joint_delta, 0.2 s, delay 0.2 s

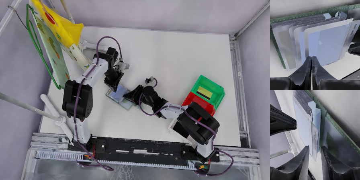R joints 48 118 52 36 -11 83, 281 115 28, 42 77 -49, -23 -43 -87, 17. L joints -13 120 89 -66 19 16, 314 181 38, -19 -29 -94, -45 -83 35, 0. Camera 44 49 966, 28 2 -96, 7 -100 0

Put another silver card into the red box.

R502509509496494504499 L498513492526482501500
